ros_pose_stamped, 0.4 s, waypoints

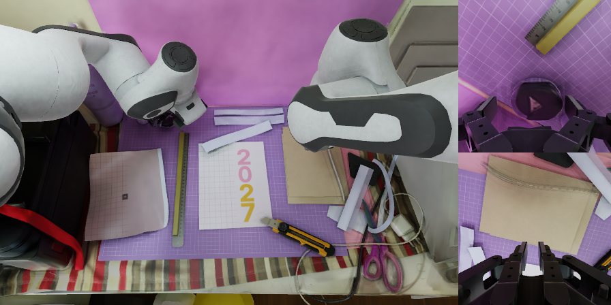R 530 -188 127, 0 0 -100, -96 -26 0, 16. L 669 181 25, 24 23 -94, -71 71 -1, 85. Camera 154 2 757, 47 0 -88, 2 -100 1
right_pose: {position: {x: 0.5302, y: -0.1879, z: 0.1270}, orientation: {x: -0.795, y: 0.607, z: -0.001, w: 0.002}}
right_gripper: {position: 0.0159}
left_pose: {position: {x: 0.6692, y: 0.1811, z: 0.0255}, orientation: {x: -0.379, y: 0.909, z: 0.062, w: 0.161}}
left_gripper: {position: 0.0850}

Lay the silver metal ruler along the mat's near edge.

right_pose: {position: {x: 0.5301, y: -0.1879, z: 0.1270}, orientation: {x: -0.795, y: 0.607, z: -0.001, w: 0.002}}
left_pose: {position: {x: 0.5645, y: 0.1595, z: 0.0675}, orientation: {x: -0.219, y: 0.971, z: 0.022, w: 0.090}}
left_gripper: {position: 0.0450}
